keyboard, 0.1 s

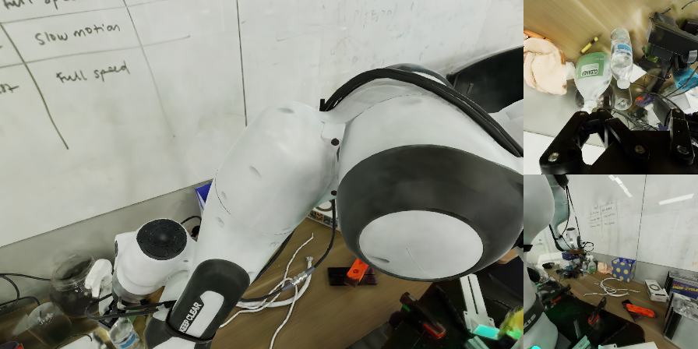R -337 617 358, -52 84 18, -33 0 -95, 63. Camera 902, -2 59 80, 100 4 0

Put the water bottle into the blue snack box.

> a8 f12 w3
